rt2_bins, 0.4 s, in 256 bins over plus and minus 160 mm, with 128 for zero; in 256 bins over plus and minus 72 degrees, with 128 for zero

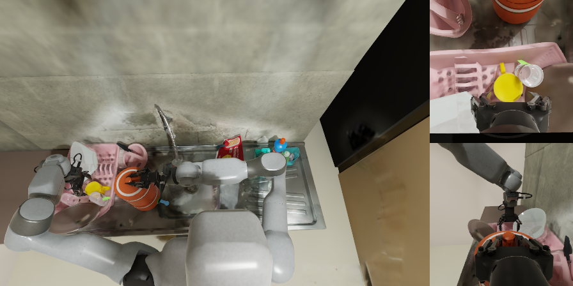R 354 371 431, 4 94 -34, 100 -4 0, 30. L 387 649 243, 0 0 -100, -100 1 0, 89. Camera 31 -9 1378, 47 -3 -88, -4 -100 1

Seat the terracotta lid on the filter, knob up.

0 128 128 128 128 128 128 98 128 128 125 128 128 125 1
